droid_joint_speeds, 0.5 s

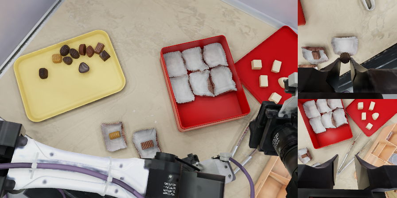R joints 20 84 77 -39 -5 -5, 361 -159 206, 61 32 -73, 46 -89 0, 40. L joints -67 111 88 -51 -7 -25, 163 -61 82, 21 -20 -96, -65 -76 2, 25. Camera 153 -2 751, 22 14 -96, 53 -85 0

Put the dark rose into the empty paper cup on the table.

[0.00, 0.00, 0.00, 0.00, 0.00, 0.00, 0.53, -0.01, 0.00, 0.00, 0.00, -0.01, 0.01, 0.78]
